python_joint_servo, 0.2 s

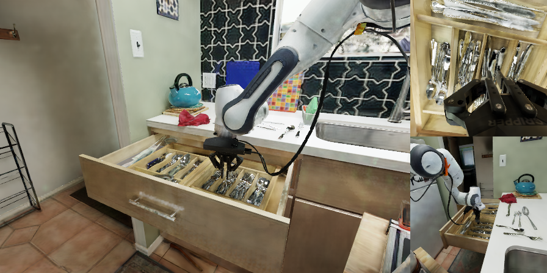R joints -23 23 23 -124 -15 146 72, 566 -7 -114, 0 1 -100, 89 45 1, 17. Camera 137 522 298, 67 -66 -34, -70 -71 0
arm.servo_j([-0.410, 0.408, 0.393, -2.161, -0.264, 2.543, 1.265])
arm.gripper.move(0.017)

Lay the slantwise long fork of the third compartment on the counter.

arm.servo_j([-0.400, 0.420, 0.380, -2.167, -0.282, 2.559, 1.283])
